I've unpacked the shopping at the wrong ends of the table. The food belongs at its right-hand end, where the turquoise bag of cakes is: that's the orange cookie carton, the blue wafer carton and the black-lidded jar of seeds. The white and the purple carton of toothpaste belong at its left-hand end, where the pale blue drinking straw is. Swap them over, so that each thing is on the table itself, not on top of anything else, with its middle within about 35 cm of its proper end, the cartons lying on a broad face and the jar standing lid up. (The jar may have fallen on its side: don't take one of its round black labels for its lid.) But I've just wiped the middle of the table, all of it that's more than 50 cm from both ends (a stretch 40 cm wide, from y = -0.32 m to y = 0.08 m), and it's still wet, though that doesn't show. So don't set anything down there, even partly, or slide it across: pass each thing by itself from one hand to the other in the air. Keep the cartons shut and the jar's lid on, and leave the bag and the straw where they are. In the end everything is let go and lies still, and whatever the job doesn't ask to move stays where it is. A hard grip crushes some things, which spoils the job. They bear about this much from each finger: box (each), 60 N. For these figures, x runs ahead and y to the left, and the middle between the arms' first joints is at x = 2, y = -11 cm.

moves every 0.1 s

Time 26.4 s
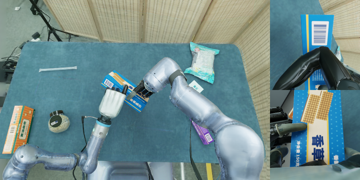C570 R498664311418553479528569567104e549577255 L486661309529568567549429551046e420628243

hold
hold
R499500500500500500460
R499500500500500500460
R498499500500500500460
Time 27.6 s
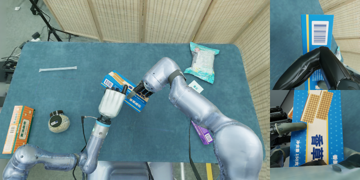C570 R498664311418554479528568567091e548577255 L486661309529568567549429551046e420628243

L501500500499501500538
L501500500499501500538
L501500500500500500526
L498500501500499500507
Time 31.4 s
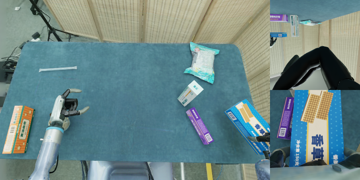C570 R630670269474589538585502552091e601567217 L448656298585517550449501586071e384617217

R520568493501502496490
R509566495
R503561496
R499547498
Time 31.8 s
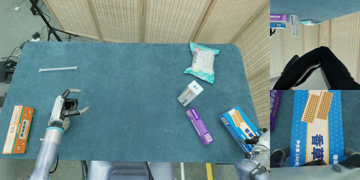C570 R634694268477589539586500551091e605592221 L448656298585517550449501586071e384617217

R498536498
R499523499
R499516499
R500507500
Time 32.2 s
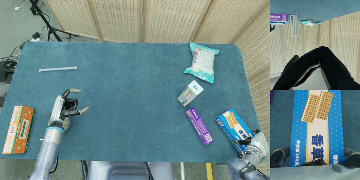C570 R634703268476589539586500551091e604601221 L448656298585517550449501586071e384617217

R500503499
hold
hold
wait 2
R499500499500500500516
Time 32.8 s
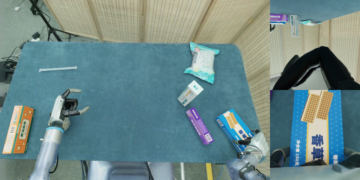C570 R634703268477589539586500551091e604601221 L448656298585517550449501586071e384617217

R499500499500500500516
R500500500500500500515
R500500500500500500505
hold
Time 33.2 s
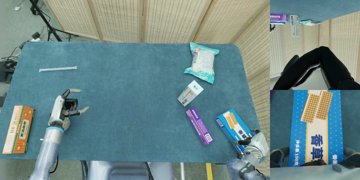C570 R634703268477589539586500551096e604601221 L448656298585517550449501586071e384617217

hold
hold
R502491497
R503482495
R506471494
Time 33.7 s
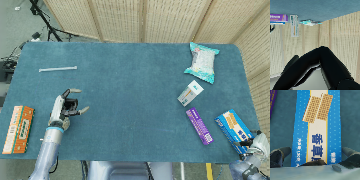C570 R634699266476589539586501552097e605596220 L448656298585517550449501586071e384617217

R506466494500499499500
R496461504500491496500
R484459514500483493500
R470461526500475492496
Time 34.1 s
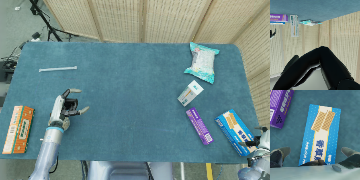C570 R631686267475590535579498562097e606585218 L448656298585517550449501586071e384617217

R464464533499470490500
R460467536499469490500
R459468536500469491500
R458470535499469491493
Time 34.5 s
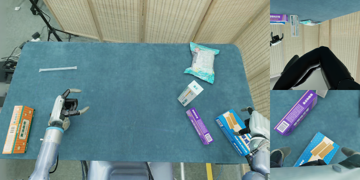C570 R612672282476595520539491592096e603574220 L448656298585517550449501586071e384617217

R459471535499469490493
R458472535499469491500
R458473534499469490500
R459474535499469490500
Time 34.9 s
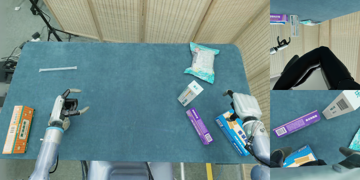C570 R595662296482598508495491599091e598565221 L448656298585517550449501586071e384617217

R458476535499468490500
R458477534499468490500
R458479534499469489500
R465483530499472489500
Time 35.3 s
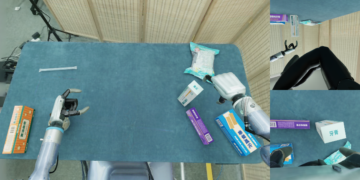C570 R578653310491600501453495588091e595561224 L448656298585517550449501586071e384617217

R468486526500475491500
R478504518500482492500
R484518512500487493500
R492525504499494498500
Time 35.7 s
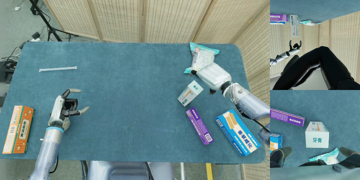C570 R570655316501600499434501575091e592564230 L448656298585517550449501586071e384617217

R496522502
R499513500
R499503500
R499498502
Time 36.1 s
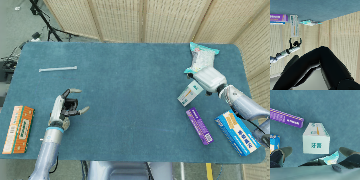C570 R570660316500600499434501575091e593569232 L448656298585517550449501586071e384617217

R500498501
R500498501
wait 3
R500512501
R500525500
R499530497
R499525498
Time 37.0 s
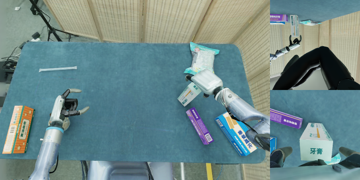C570 R570667316501600500434501575091e594574233 L448656298585517550449501586071e384617217

R498513499500499500460
R498505499500499500460
R499501500500500500460
R500501500500500500460
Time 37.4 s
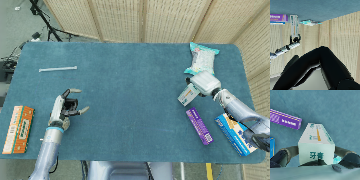C570 R570670317501600500433501575056e594576234 L448656298585517550449501586071e384617217

R499501499500500500460
R499501499500500500460
R500491499 L512503498
R500481499 L523506496
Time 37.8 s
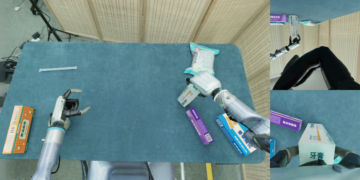C570 R570670316500600499434501575056e594576234 L449656298584518551448500586071e385618218

R496470502500500500490 L541511492
R492465502 L550514491
R474472500498501503490 L550513496
R459482498496503506490 L542510504
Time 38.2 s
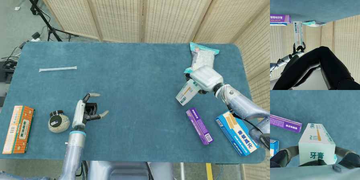C570 R563658315497600496435501576056e591565232 L469662296585517550449501586071e401633224

R443488496495503508490 L528506509501500500513
R438488496494504509490 L521505509500500500513
R435489495493505511490 L509503505500500500508
R435489496493505511490 L504500501
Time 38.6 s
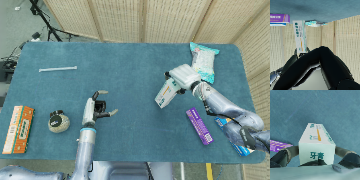C570 R539654313484598488439500580056e583560236 L476663298585517550449501586081e408636228

R435490495493505511490 Le501495508
R434489495494504510490 Le501494509
R435489495494504509490
R436490495494504509490
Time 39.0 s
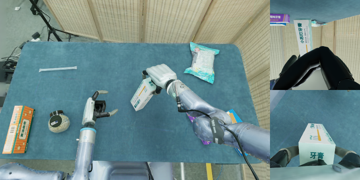C570 R513651311469593480445500584056e568556242 L476663298585517550449500586082e408635229

R444492495495503508490
R453493496496502507490
R467495498497502505490
R476496498498501503490 Le502495507
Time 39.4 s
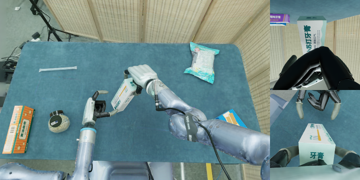C570 R496648310460589476448500586056e556554245 L476663298585517550449501586082e408635229

R489498499 Le501495507
R496499499
hold
hold
hold
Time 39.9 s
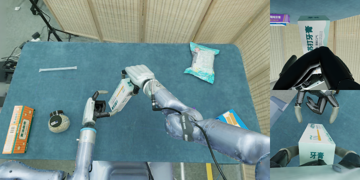C570 R494648309460588476448500586056e555554245 L476663298585517550449500586082e409634231

L510504505
L520508510499500501500
L524506510
L520504509
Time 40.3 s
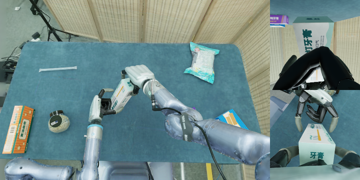C570 R494648309460588476448500586056e555554245 L482666302584518550449500586082e415635233

L511502505500500499460e510497509
L505500501499500499460e504495507
L501500500500501500460
L500500500500500500460
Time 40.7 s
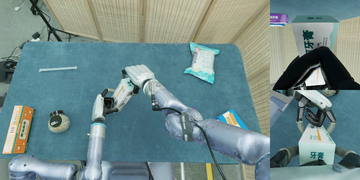C570 R494648309459588476449500586055e555554245 L484666303585518550449501586056e417635235

L500500499500500500460
L500500499500500500460
hold
hold
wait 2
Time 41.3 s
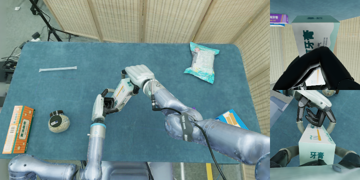C570 R494648309460588476449500586055e555554245 L484666303585518550449501586056e417635235

R500500500500500500539
R500500500500500500539
R500500500500501500527
R500500500500501500507
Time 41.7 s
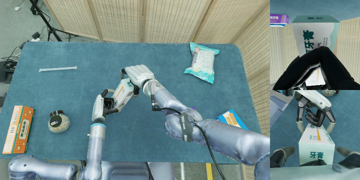C570 R494648309460588476449500586082e554554245 L484666303585518550449501586056e417635235

hold
hold
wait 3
R504492502
R508483505
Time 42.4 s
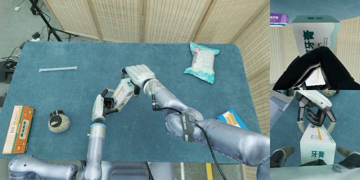C570 R495646310460588476449500586083e555553244 L484666303585518550449501586055e417634236

R513476508
R516474508499500500500 Le502494507
R527488503493500500500 L487504504498500504490e492487509
R537502499489499500500 L474508507495500509490
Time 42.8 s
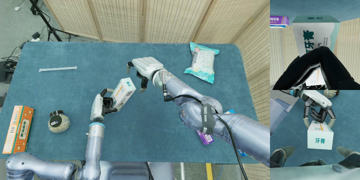C570 R503639311460587470448505585083e563551240 L481667303584522549449501586055e415631237

R545517494486500499500 L453513514492499513490
R546520493485500500500 L442516517490500516490
R534517493488500500500 L434516519490499518490
R525514494491500500500 L435516518489499518490
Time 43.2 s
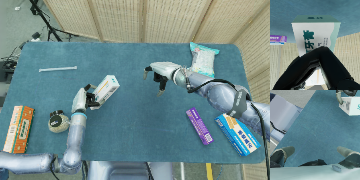C570 R518645310460581457448519583083e575557240 L461673309577545545450500587055e403621239

R510507496496499500500 L434516519489499518490
R504502499 L434516519489498517490
L435516519490498517490
L436516519490499518490
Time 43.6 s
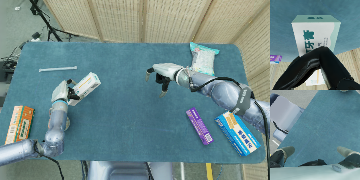C570 R520647309461580454447522582083e576559240 L431681317559573534449500586055e396606240

L436516519489499518490
L437515519489499517490
L439515518490499516490
L440515518491499516490
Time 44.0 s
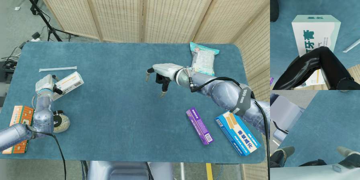C570 R520647309461579454447522582083e576559240 L405688325537591521450501586055e398601243

L455523514493499512490
L471531510495499508490
L490534503497499503490
L498529501
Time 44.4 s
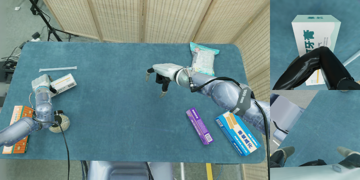C570 R520647309461579454447522582083e576559240 L394699328527595515449501586055e404608245

L501520501
L499512501
L498504502
hold
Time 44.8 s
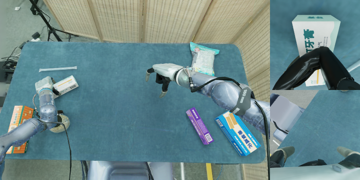C570 R520647309461579454447522582083e576559240 L394705328527595515449501586055e407613245

hold
hold
hold
L499499501501500500538
L499499500501500500538
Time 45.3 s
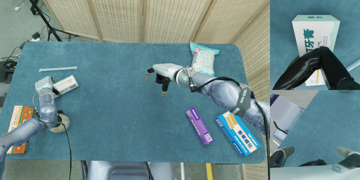C570 R520647309461579454447522582083e576559240 L395705328527595516449500586057e407613245

L499500499500500500526
L499500499500500500506
hold
hold
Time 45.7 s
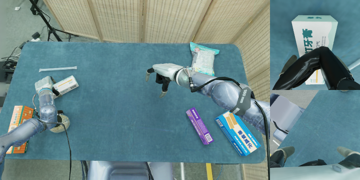C570 R520647309461579454447522582083e576559240 L394705328527595516449500586081e406613245

hold
L499491499
L497482498
L493468495500500502500
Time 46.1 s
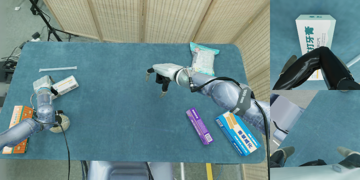C570 R520647309461579454447522582083e576559240 L394700327527595515450500586081e403609245

L492458492500500503500
L497462483502504509500
L503471474504508515500
L510480462507513521508
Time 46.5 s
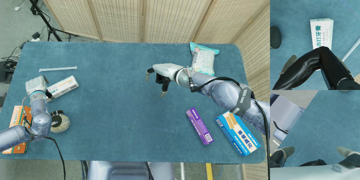C570 R520647309461579454447522582083e576559240 L394687320517597516455493589081e397599243

L510480457511515524508
L511486458509522518510
L511490464506528511508
L505492470502530507510
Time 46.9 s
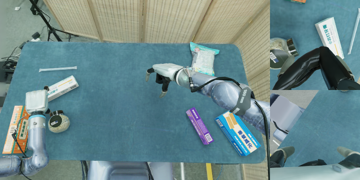C570 R520647309461579454447522582083e576559240 L399681303500596528494472596092e390599236

L506495473498531505508
L505496477495532504505
L505498478493532504500
L503498480493532506500
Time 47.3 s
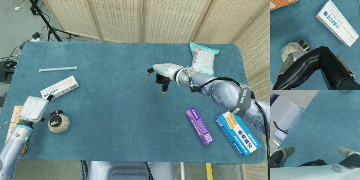C570 R520647309461579454447522582083e576559240 L402679294508598520537479590095e384588230

L504500480492532506500
L504500481492532507500
L504500482492532507500
L504501483493530507500
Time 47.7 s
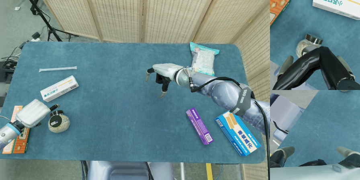C570 R520647309461579454447522582083e576559240 L404679286506600505574492567095e385581230

L505502484495527507500
L506513487497520505500
L505525489498515503500
L504527492499507501500
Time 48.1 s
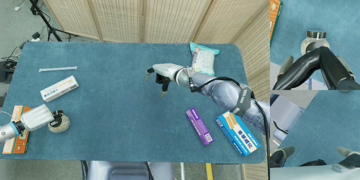C570 R520647309461579454447522582083e576559240 L405685281500600500589500546095e387585233

L502524497
L502513500
L501504501
hold
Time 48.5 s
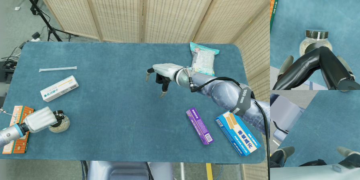C570 R520647309461579454447522582083e576559240 L405689281500600500589500546095e387590233

hold
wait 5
L500503500500496500500
L500506500500491500500
L500505499499491500500
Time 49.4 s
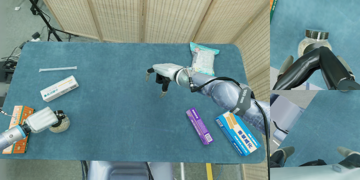C570 R520647309461579454447522582083e576559240 L406691281501600500585500552095e386591233

L499505500499495500500
L498506500
L499508499
L500508500
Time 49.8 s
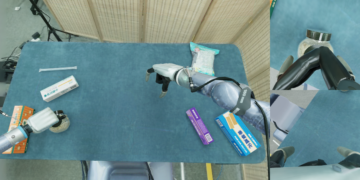C570 R520647309461579454447522582084e576559240 L405693281501600499584500554095e386592232

L500507500
L500507500
L500508500
L500508500
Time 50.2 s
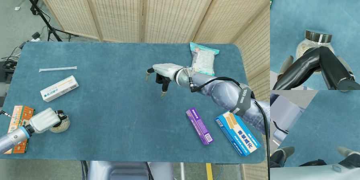C570 R520647309461579454447522582084e576559240 L405696281501600500584500554095e386595232

L500508499
L500508499
L500505500
hold
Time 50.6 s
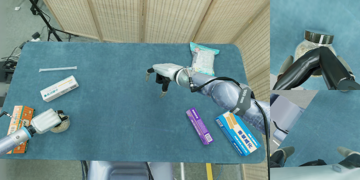C570 R520647309461579454447522582084e576559240 L405699281501600499584500554095e386597232

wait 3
L500501500
hold
L500501500500500501460
L499501500500500501460
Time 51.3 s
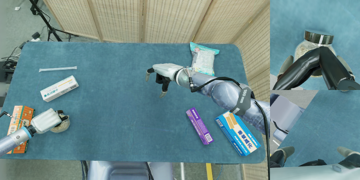C570 R520647309461579454447522582084e576559240 L405699281500600500584500554094e386597232

L499501499500500500460
L499501499500500500460
L500501499500500500460
R485500502 L500490499
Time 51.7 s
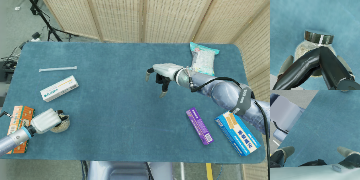C570 R519647309461579454448522582084e575559241 L405699281500600499584500555094e386596232

R470500504 L499479500
R451500505 L506467504504502500490
R441500506 L514462506507503500490
R447507501 L536470509515508500490
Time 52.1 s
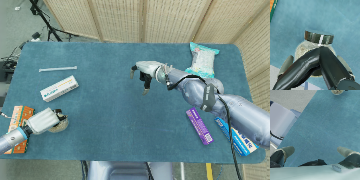C570 R501647311460579454448522583084e561557245 L409688281498600507586499551094e386588232

R459515495 L552479514523512500490
R478521492499500499507 L565485513525514497490
R488520490500500500507 L566486513526514498490
R496512494500500500505 L567485513527514498490
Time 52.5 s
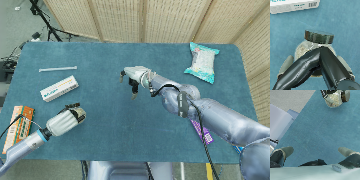C570 R493653309461579454448522582087e553558248 L430683286499592538594488531094e387594233

R498505498 L568485512527515498490
L567486513528515499490
L568484513528515499490
L568484512527516498490
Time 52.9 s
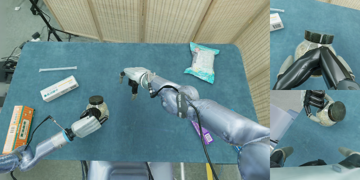C570 R493654309461579454448522582088e552559248 L460679291512567573598482500094e396611237

L567484513527516499490
L559485511525514499490
L552485508521512498490e533527505
L537488506516509499490e525520502
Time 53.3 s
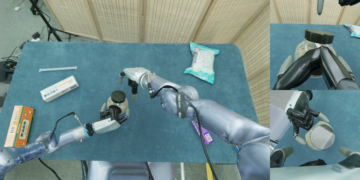C570 R492655308461579454448522582088e552559248 L482675296527542587596487476094e409623241

L526490504511506499490
L513493502506503499490
L505494500502501498490
L500495501
